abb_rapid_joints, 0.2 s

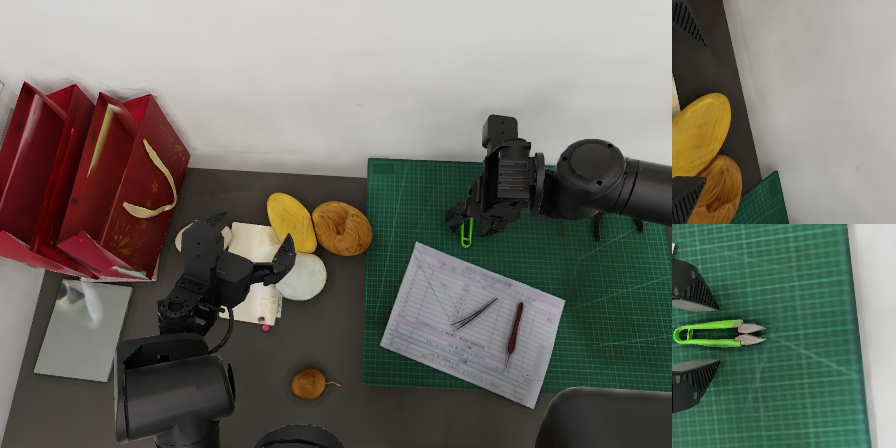R joints -83 -28 103 -93 -162 14 -70, 418 -45 19, 0 0 -100, -8 -100 0, 48. L joints 30 17 38 -150 14 63 -38, 371 342 116, 78 -23 -59, -28 -96 0, 108. Camera 131 207 856, 32 1 -95, 5 -100 1
T_ROB_R: MoveAbsJ [-82.9,-28.4,102.7,-93.1,-161.8,14.0,-69.8], vmax, fine, tool0;
T_ROB_R: g_MoveTo 48.0;
T_ROB_L: MoveAbsJ [30.0,17.3,38.3,-150.0,14.5,63.5,-38.2], vmax, fine, tool0;
T_ROB_L: g_MoveTo 107.8;

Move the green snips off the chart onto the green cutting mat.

T_ROB_R: MoveAbsJ [-81.6,-27.8,102.3,-92.1,-160.5,15.1,-69.5], vmax, fine, tool0;
T_ROB_R: g_MoveTo 48.1;
